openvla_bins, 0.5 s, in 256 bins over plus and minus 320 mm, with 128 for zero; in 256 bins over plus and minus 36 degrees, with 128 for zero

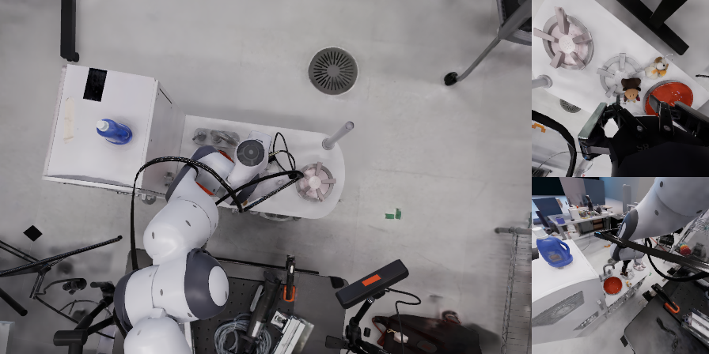R -39 -25 1387, 0 10 99, -90 44 -5, 66. Camera 1474, 0 -10 -100

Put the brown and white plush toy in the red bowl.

127 125 142 129 129 128 193
